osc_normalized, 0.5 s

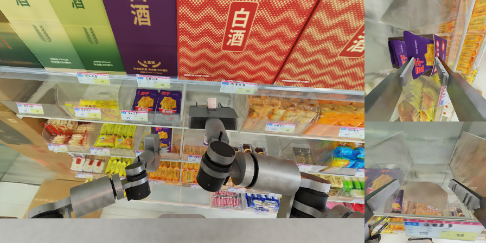R 516 -97 418, 89 -3 -46, -4 -100 0, 78. L 493 107 146, 68 -17 -71, -73 -1 -69, 33. Base. Camera 84 2 907, 59 0 -81, 0 -100 0

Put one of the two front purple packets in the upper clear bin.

[0.000, 0.000, 0.000, 0.000, 0.000, 0.000, -0.99, 0.031, 0.000, -0.018, 0.000, 0.000, 0.000, 0.19, 0.000, 0.000, 0.000]
